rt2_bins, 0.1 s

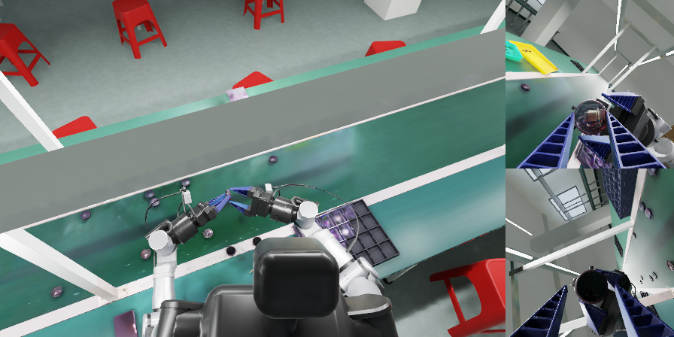R 479 125 273, 39 92 -1, -35 13 -93, 61. L 478 146 275, 66 -74 11, -58 -41 70, 41. Camera -83 49 1292, 56 0 -83, -1 -100 0

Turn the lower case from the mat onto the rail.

0 129 129 128 128 128 128 103 128 128 128 128 128 128 182
